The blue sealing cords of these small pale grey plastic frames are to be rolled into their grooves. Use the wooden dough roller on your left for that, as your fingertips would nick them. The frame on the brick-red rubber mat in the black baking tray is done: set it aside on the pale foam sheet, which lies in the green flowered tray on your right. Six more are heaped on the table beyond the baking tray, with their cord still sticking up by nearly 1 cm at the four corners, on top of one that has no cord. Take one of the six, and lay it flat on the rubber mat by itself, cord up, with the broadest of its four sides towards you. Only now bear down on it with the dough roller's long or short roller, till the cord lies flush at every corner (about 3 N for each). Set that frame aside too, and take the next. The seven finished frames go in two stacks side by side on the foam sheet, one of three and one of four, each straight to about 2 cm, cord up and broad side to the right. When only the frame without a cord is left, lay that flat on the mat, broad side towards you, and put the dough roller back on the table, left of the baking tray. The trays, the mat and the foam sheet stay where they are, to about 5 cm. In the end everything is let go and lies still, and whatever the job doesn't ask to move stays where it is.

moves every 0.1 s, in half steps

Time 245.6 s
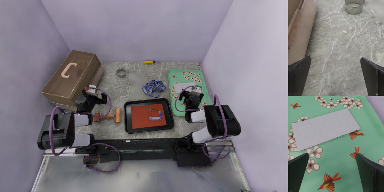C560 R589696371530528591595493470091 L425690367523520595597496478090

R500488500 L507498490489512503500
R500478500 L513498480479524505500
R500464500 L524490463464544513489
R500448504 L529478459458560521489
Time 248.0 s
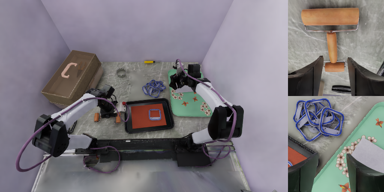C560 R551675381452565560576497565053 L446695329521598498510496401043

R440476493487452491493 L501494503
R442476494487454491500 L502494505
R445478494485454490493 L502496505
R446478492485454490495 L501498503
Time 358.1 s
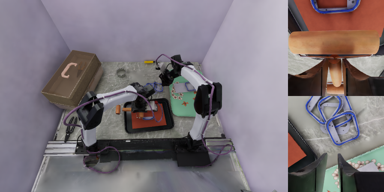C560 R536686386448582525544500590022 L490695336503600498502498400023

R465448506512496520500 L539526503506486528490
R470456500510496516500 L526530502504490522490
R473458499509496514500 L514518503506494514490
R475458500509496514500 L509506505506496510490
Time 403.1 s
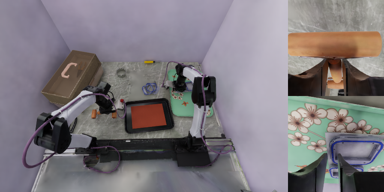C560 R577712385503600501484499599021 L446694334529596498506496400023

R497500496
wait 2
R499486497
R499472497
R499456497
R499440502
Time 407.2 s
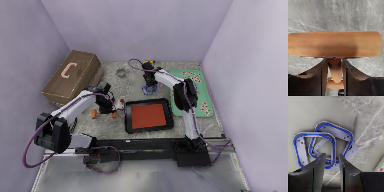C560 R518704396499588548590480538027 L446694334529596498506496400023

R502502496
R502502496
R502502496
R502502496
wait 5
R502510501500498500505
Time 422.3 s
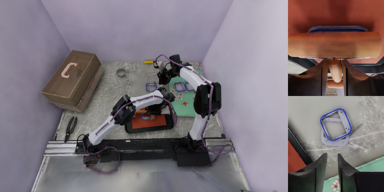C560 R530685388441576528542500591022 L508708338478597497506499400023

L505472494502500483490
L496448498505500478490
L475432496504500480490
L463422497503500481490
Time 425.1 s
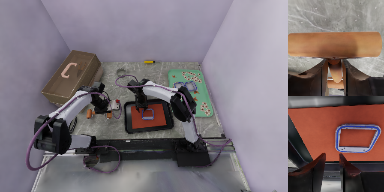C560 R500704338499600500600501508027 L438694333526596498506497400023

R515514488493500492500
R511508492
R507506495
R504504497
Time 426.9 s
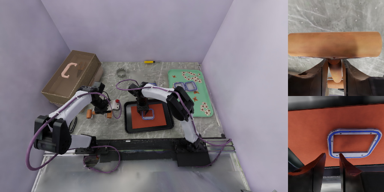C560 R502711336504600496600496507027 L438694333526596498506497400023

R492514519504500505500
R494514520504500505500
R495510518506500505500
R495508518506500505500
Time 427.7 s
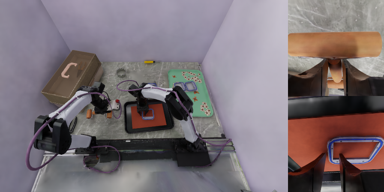C560 R502714337504600496600496507027 L438694333526597499506497400023

R494500515504500505500
R495500513
R497500510
R497500505
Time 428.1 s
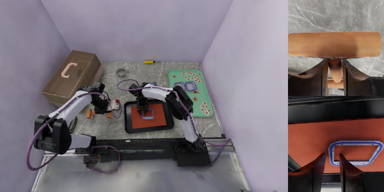C560 R502714338502600497600498507027 L438694333526597499506497400023

hold
hold
hold
R500498500500500500472
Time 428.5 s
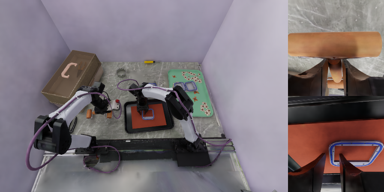C560 R502714338502600497600498507022 L438694333526597499506497400023

R500498500500500500472
R500498500500500500483
R500498500500500500493
R500498500500500500493
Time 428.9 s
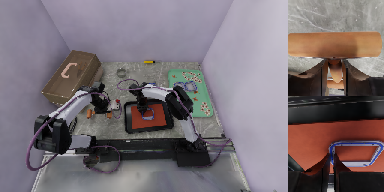C560 R502714338502600497600498507008 L438694333526597499506497400023

R500498500500500500493
R500486500
R500474500
R500458500
R500444500
R504426509502490501493
R515414515503482504493
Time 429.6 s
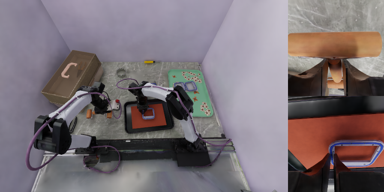C560 R502711338504600496600497509008 L438694333526597499506497400023

R553420537503458504493
R587432557503440504493
R617444575503422504493
R631456582503412504493
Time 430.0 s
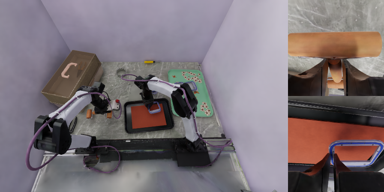C560 R512706345504600496596497527008 L438694333526597499506497400023

R636464580503404504493
R638470577503398504493
R641474576502396501493
R638474577504396502493
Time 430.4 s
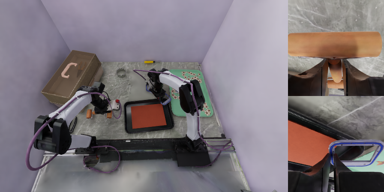C560 R535705361503600496574500567008 L438694333526597499506497400023

R637474579504396502493
R637474579504394500493
R635476582504394500493
R633476586504394500493
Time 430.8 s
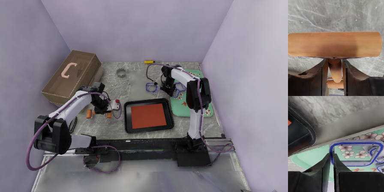C560 R557705372503600497538502592008 L438694333526597499506497400023

R624476586504398500493
R615478587506402501493
R580494567503420499493
R552512543498436499493
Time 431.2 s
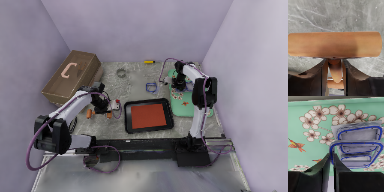C560 R574703382503600501504499600008 L438694333526597499506497400023

R519522524498454499493
R501526519502468501493
R496516516504480500493
R495512509502488501493
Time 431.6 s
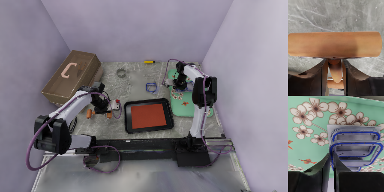C560 R577707385503600501485499599008 L438694333526597499506497400023

R496508503500494500493
R496506498
R496504498
R496504498
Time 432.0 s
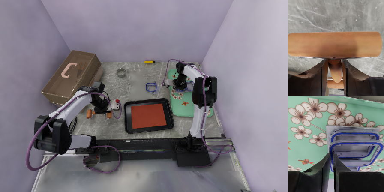C560 R577707385503600502484499599008 L438694333526597499506497400023

R497504496
R497504496
R499504497
hold
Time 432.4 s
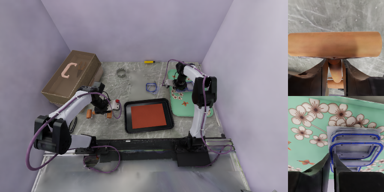C560 R577708385503600501483499599008 L438694333526597499506497400023

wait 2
R500506500
R501512498
R501516498
R501516498
R501512503
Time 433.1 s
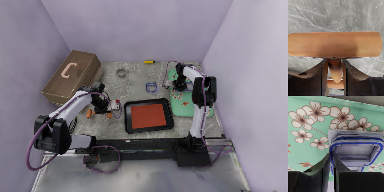C560 R577710385503600501483500599008 L438694333526597499506497400023

R501508503
R501504503
hold
R499500502500500500515
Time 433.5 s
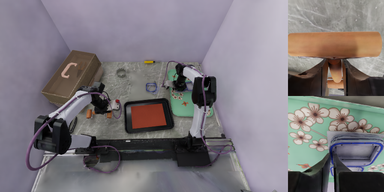C560 R577711385503600501483499599008 L438694333526597499506497400023

R500500500500500500515
R500500500500500500513
hold
hold
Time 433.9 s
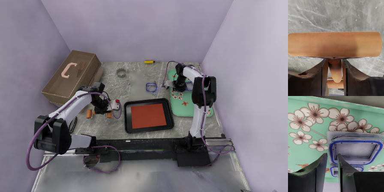C560 R577711385503600501483499599021 L438694333526597499506497400023

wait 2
R500486500
R500472500
R500456500
R500440500
R495430506502516501500
R490428506504534500500
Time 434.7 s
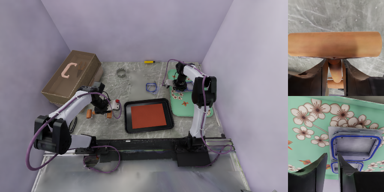C560 R577708385503600499484501599021 L438694333526597499506497400023

R476442503504560502500
R462462496500582500500
R448480491497594501500
R441494487495602502500
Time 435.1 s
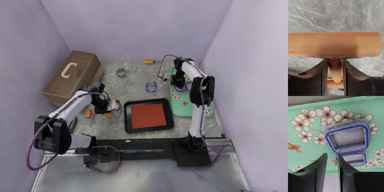C560 R573702387503600502512498599021 L438694333526597499506497400023

R442496485495606502500
R443490488496610503500
R441486492501610503500
R438484490501610503500
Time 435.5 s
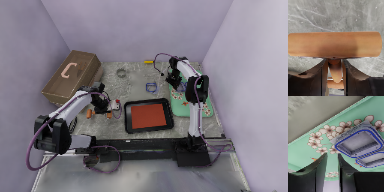C560 R565704387504600498560499580021 L438694333526597499506497400023

R435486491500610504500
R431488493500610504500
R430490495500610504500
R430490495500610504500
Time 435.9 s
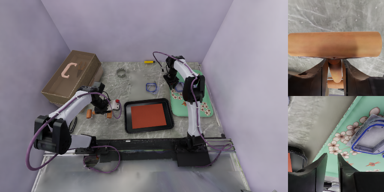C560 R558704387504600497588498548021 L438694333526597499506497400023

R429488497502610505500
R428486499502610505500
R429486501503610506500
R427488505504610505500
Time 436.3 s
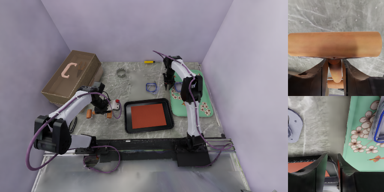C560 R549705385502600496600498496021 L438694333526597499506497400023

R428488508504610505500
R428490508504610505500
R429492510506610505500
R430492508506610505500
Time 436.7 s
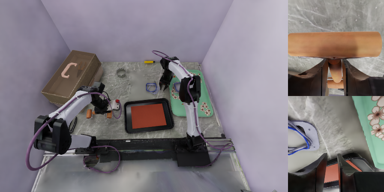C560 R542706385501600495589497455021 L438694333526597499506497400023

R432486509507610504500
R432476514510610503500
R430468517514612503500
R433462519514612503500
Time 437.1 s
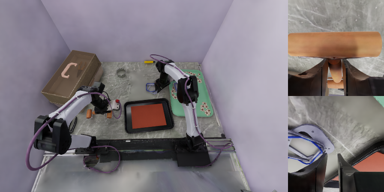C560 R531710383501600493554494416021 L438694333526597499506497400023

R441460519514606503500
R448462522515600501500
R466476521515582501500
R481488519513564500500
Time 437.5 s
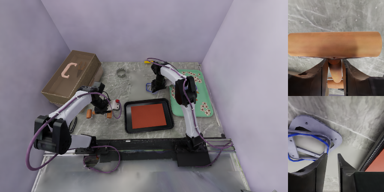C560 R524711383500600495516495401021 L438694333526597499506497400023

R494484520513544500500
R500472522513528500500
R500462522514516503500
R500460518512510502500
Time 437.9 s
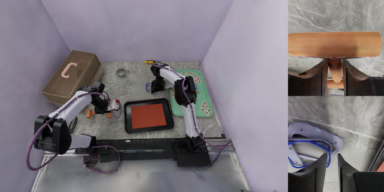C560 R523714383500600496504496400021 L438694333526597499506497400023

R502460514511508501500
R501460512511508501500
R502462510509506500500
R503472508507504499500
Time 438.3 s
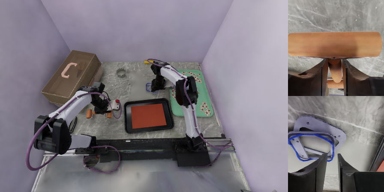C560 R523709385499600500500500400021 L438694333526597499506497400023

R503490504
R503504499
R502508496
R500508496
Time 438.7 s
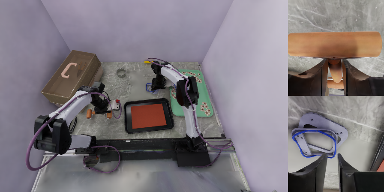C560 R523708386499600502500502400021 L438694333526597499506497400023

R500508496
R500508496
R500508496
R500508496
R500508496
R500508496
R500506496
R500510496
R500514496
R500524496497498501505
R501530494497498501505
R502532496
R498528504
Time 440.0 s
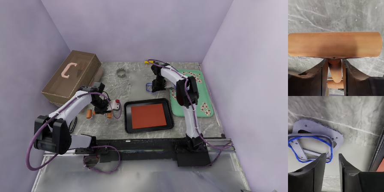C560 R524710384500600499500499400026 L438694333526597499506497400023

R496526507
R496524507
R497526505
R497526505
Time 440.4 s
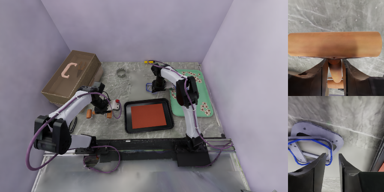C560 R524712384500600500500500400026 L438694333526597499506497400023

R497524505
R497524505
R497520505
R496518507
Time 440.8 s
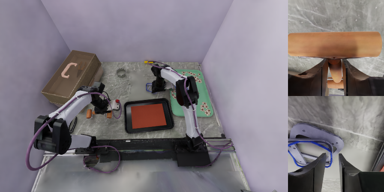C560 R524713384500600500500500400026 L438694333526597499506497400023

R497516505
R497516505
R497516505
R497516505
R498514504
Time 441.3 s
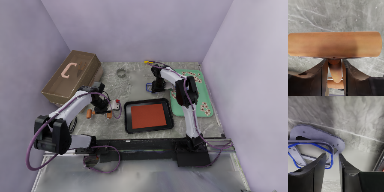C560 R524714384500600500500500400026 L438694333526597499506497400023

R497508501
hold
hold
hold
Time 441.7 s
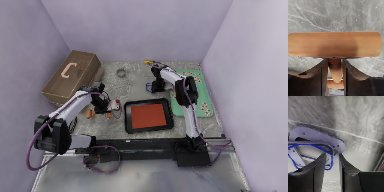C560 R524715384500600501500501400026 L438694333526597499506497400023

hold
hold
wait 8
R503502499
R502502501
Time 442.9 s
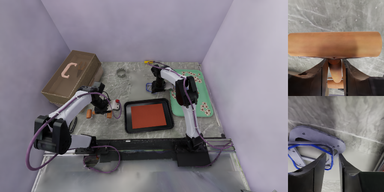C560 R524715384499600500500500400026 L438694333526597499506497400023

R502502501501500498474
R500502500501500498474
R501502507503500499484
R501500516505502498492
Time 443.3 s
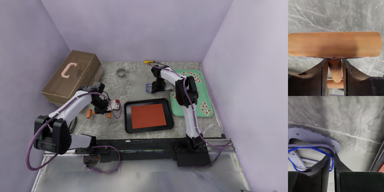C560 R524715382499600497501497400009 L438694333526597499506497400023

R501500516505502498492
R501500516505502498492
R501488516505502498492
R501476516505502498492
R502460514505502498492
R502446514505502498492
R498426512507486499492
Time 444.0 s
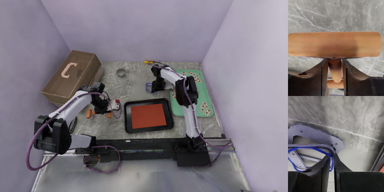C560 R523713384498600499501499400009 L438694333526597499506497400023

R499410502504468497492
R499420481502442496492
R498436465497424496492
R497460446496410495492
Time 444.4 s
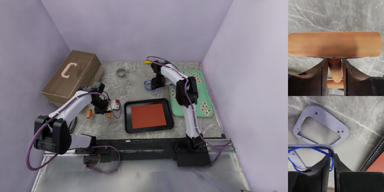C560 R522707385497600502519502402009 L438694333526597499506497400023

R491464443496402495492
R486466445499398497492
R485466447499396497492
R487466448498396499492
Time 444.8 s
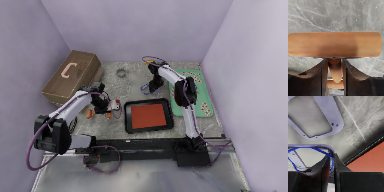C560 R519707378499600499565500424009 L438694333526597499506497400023

R489466447498396499492
R490466450498396499492
R490468450500396500492
R488468449498396499492
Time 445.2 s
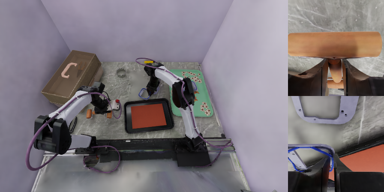C560 R516707372500600499593500462009 L438694333526597499506497400023

R491470448498396499492
R492470446498396499492
R494470447498398499492
R495468450499398502492
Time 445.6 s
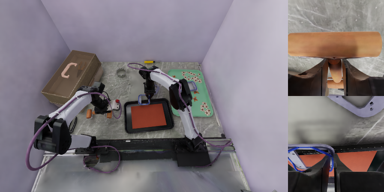C560 R514708366502600498600498503009 L438694333526597499506497400023

R492462455501398503492
R490458459502398505492
R486452461505398507492
R485450460505396507492
